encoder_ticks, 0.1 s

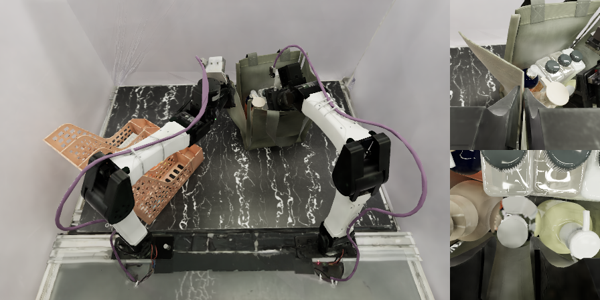R joints 17 107 95 -41 1 2, 446 -165 156, 58 17 -79, 27 -96 -1, 41. L joints -38 98 80 8 -16 -19, 444 1 280, 92 -36 -16, -31 -91 27, 3. Camera -125 10 846, 51 2 -86, 0 -100 -2
2242,3263,3128,1584,2055,2074,41,1619,3162,2963,2134,1861,1827,3

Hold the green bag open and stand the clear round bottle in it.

2242,3268,3163,1578,2052,2077,41,1619,3162,2963,2134,1861,1827,0
